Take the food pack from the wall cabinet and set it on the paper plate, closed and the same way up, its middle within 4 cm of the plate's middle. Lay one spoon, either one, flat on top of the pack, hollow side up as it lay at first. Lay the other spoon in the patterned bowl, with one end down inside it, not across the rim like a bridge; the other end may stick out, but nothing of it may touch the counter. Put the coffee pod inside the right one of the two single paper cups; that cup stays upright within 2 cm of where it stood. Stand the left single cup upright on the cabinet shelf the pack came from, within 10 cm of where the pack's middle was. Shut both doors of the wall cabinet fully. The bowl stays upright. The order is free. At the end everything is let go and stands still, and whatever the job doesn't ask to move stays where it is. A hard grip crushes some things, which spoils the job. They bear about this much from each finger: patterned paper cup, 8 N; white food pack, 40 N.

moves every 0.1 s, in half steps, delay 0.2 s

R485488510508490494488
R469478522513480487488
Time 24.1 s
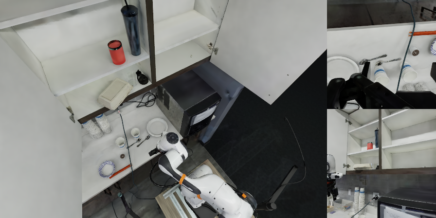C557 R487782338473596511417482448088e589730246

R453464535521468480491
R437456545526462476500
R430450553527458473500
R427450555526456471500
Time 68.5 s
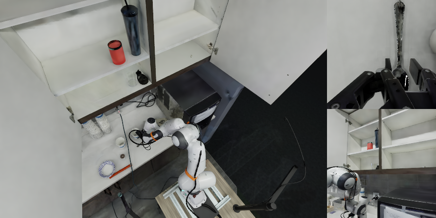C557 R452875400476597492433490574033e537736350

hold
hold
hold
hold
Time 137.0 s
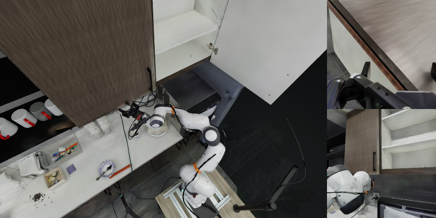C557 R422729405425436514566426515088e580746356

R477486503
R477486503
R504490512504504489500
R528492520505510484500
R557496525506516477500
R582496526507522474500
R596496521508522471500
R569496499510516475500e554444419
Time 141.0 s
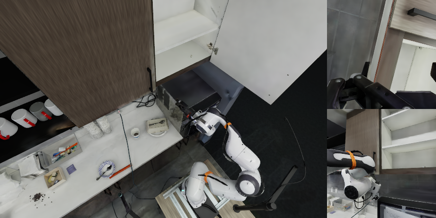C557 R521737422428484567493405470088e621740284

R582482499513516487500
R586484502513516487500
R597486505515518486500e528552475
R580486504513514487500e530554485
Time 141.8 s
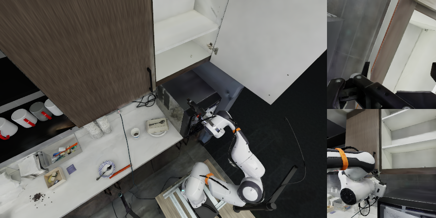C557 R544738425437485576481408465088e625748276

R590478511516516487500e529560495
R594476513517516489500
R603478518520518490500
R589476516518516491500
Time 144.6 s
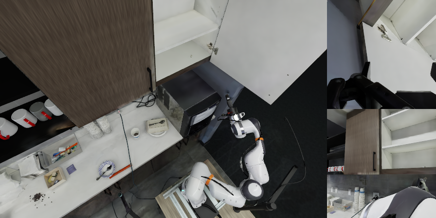C557 R627744445472454584464424446088e635774278

R583480528515512495500
R584480529516512496500e504494543
R594480531518512496500e504496547
R579484528515510495500
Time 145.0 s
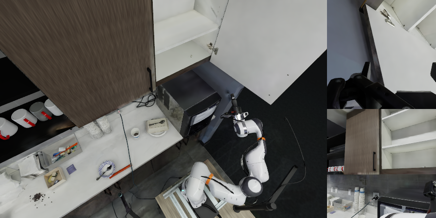C557 R637745448477449583463426444088e636775281

R581484529513512496500
R582482530513512496500
R592482532516512496500e500496558
R576484527513510496500e499492552
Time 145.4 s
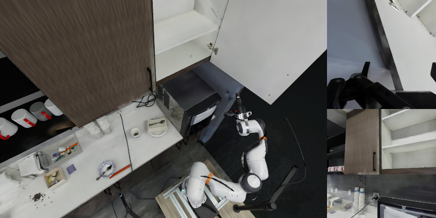C557 R649746451482443580462429441088e636777286

R580490529514510497500
R583488532514510497500
R594486536515512499500
R578486530513510498500e496496563
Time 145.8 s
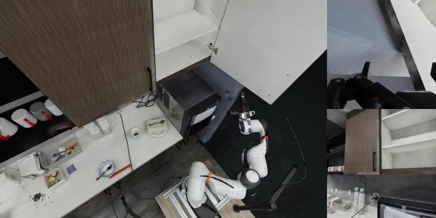C557 R660747455486438577460432438088e637778292

R581484531513510500500e492496569
R586482533513508500500
R593476538512510501500
R587450544510508502500
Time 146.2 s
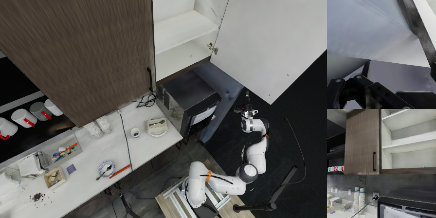C557 R671747458491433573457436436088e636779300

R575428547508506503500
R557408547
R544394547e464452589
R534394541e464448581
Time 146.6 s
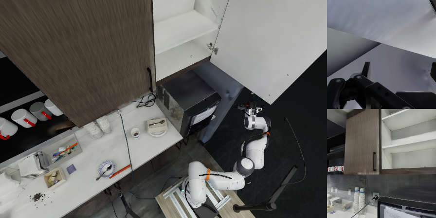C557 R682742463495429570455439435088e634779310

R530402537
R524434526
R523466520
R521492514
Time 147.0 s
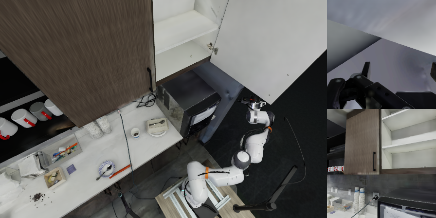C557 R686728467495427568455441433088e631774320

R521504510495500503500
R518508509495500503500
R515506508
R511504508
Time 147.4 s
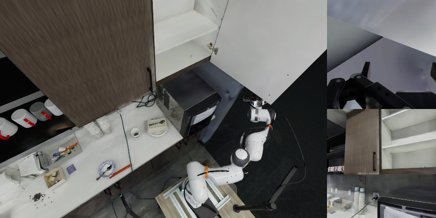C557 R687725468494427568454441433088e629772323

R504500509
R501500506
R498500505
R499502503
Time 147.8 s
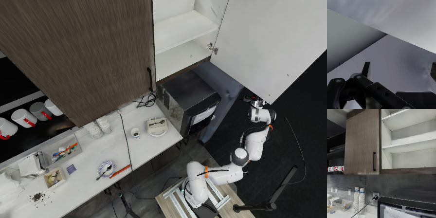C557 R688725469495427569455440434088e629772324

hold
R498504501
R497504499
hold
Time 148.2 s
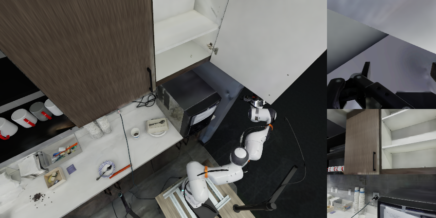C557 R689725469495428570455439434088e628772324

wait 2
R493502490
R487502482
R479502472
R474498466501498502500
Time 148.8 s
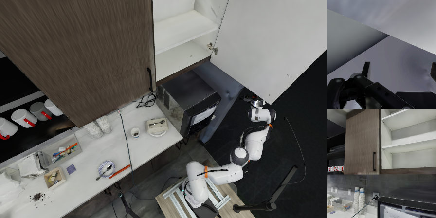C557 R688725469495429570455439435088e629772323

R470494459503494501500
R466492459504492503500
R456492453504486504500
R447490444505482506500
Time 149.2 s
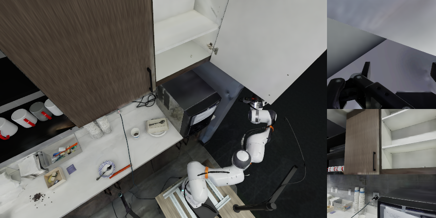C557 R686726466493429570457438434088e631771318

R432486431505474511500
R419482420507470510500
R409480411507466510500
R402478411507466510500
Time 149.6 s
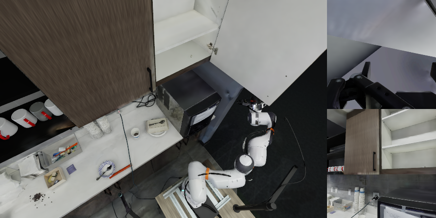C557 R681728461490430571465436432088e633771310

R408478419506470508500
R402478421504470509500e498466411
R399476423504470507500e494462416
R394476423504470507500
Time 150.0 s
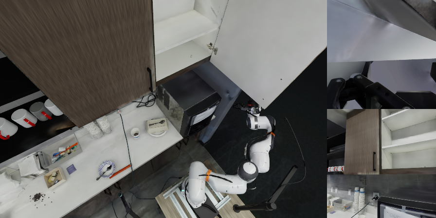C557 R670729452483429569479434428088e635769299

R412474437503476505500
R411472437503478505500
R406472437503476505500
R396470436504474507500
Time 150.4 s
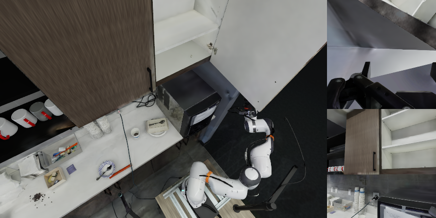C557 R659730445477430568491432427088e634767290

R411470442504478504500
R404470443503478505500e480462447
R400470443502476504500
R391470443500474504500
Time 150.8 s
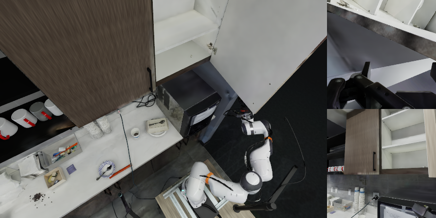C557 R648730440472431567502430428088e633764283

R405468449501480502500
R402468451501478502500
R398468453498476501500
R386468452496474502500
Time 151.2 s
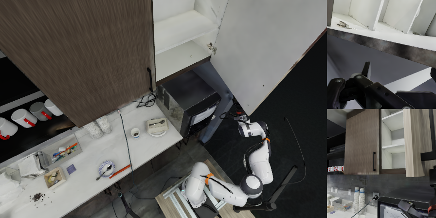C557 R637731436467432566511428432088e632762278

R402468457500478500500
R395468461497478499500
R392470462496478497500
R384472464494476496500
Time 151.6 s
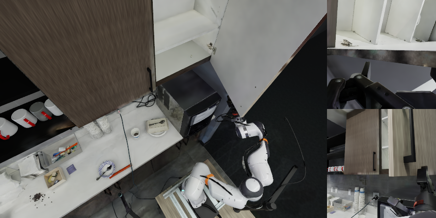C557 R626731432461435565520425437088e630759274

R399472468496480496500
R393474473495480494500
R388476478492480493500
R380476479489478492500
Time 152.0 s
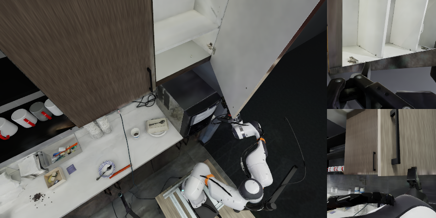C557 R614732430455438564527422444088e628755272

R397476482492482493500e484476486
R393480487488482490500e484476490
R390482490487482488500
R384482491487480487500
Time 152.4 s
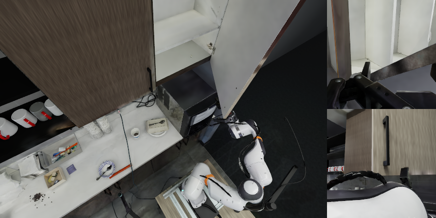C557 R601732430448443564532418452088e626752271

R399482490491484487500
R394484495488484486500e486474503
R389486502485484483500e485470510
R382486505484482481500
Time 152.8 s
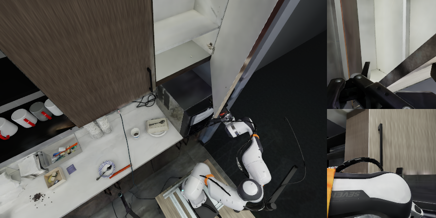C557 R590733430442449564533414462088e624750272

R399482504489486483500
R395484510487486482500
R392486516485486479500e479458529
R386488519481486476500e474454533
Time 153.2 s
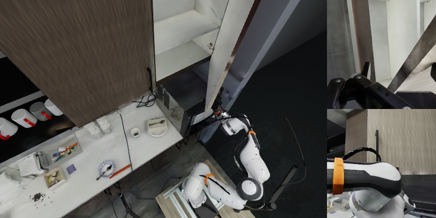C557 R578734432435459564531409473088e623746274

R381488526479486472500
R379488531476488470500
R386490535478488469500
R389490542474490466500e432414552
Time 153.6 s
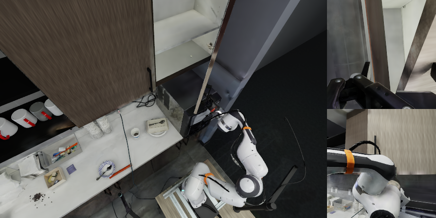C557 R566735435429472564525404485088e620741278

R390492548472492462500e419410556
R403490544477494467500
R405492547478496464500
R405496552474496462500
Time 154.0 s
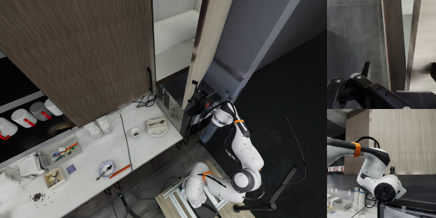C557 R553736441423491564512401500088e613732284

R423494543479498468500
R420496547477498462500e393430549
R416500551473498460500e379432554
R417498553472498458500
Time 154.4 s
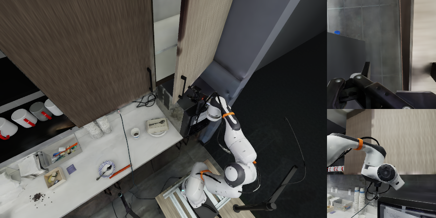C557 R543738447423511563497401514088e602722291

R416498551473498460500
R421498548475498463500
R428500543478498464500
R437500534480496470500e394474548
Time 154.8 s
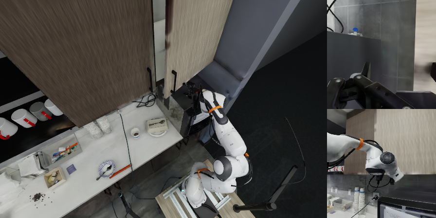C557 R535738454428532561481406527088e588715297

R445498530482496473500e408484544
R455496522484494477500
R462492517488494481500
R471490510491494487500
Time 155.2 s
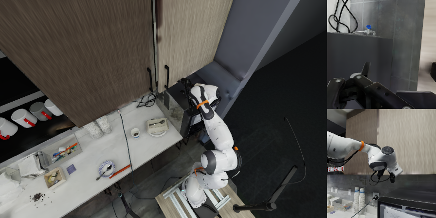C557 R528740460434548558469413537088e574711304

R474490506492494488500
R473490504492494488500
R473490504494494492500
R471492505496494493500
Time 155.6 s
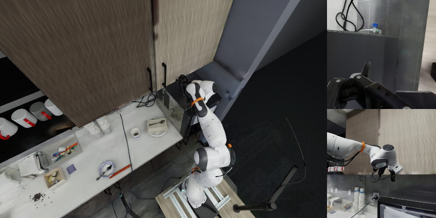C557 R526740463438555556464417542088e566710308

R470492504498492496500
R469492504499492498500
R470490499498492501500
R472490498501492502500
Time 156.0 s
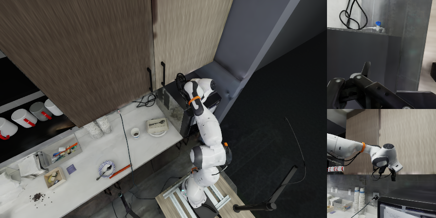C557 R525740465441558555461419544088e562710309

R472490498501492502500
R472490498501492502500
R472490498503492501500
R472490498503494501500
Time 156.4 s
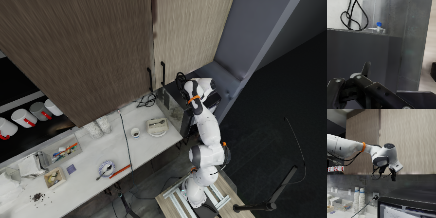C557 R525740465440559554461420545088e560710310

R472490498503494501500
R472490498503494501500
R484490481503494501500
R497490463503494501500
R507490447504492503500
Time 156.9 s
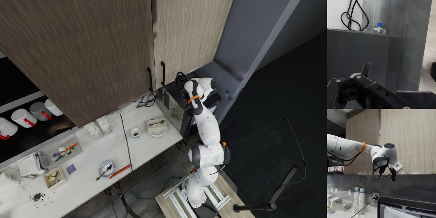C557 R525740465440560554460420545088e561710310

R508486436504490507500
R508484431504488509500
R504482433504488509500
R494482443504490507500e583512456
